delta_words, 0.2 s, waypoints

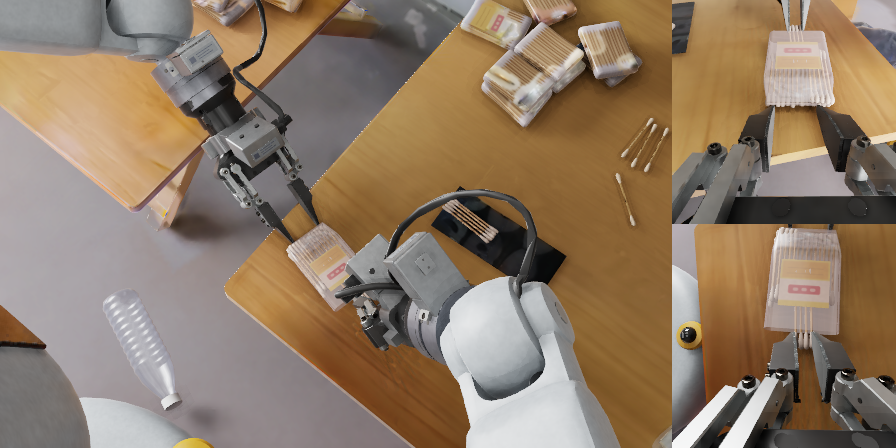R 29 951 307, -36 85 39, 74 0 68, 14. L -41 966 397, 56 49 -67, -77 0 -64, 36. Camera 974, 0 92 38, 100 0 0

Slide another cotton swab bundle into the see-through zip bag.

R left 3 down 2 away 4 tipaway 0 close 3 L right 0 close 1
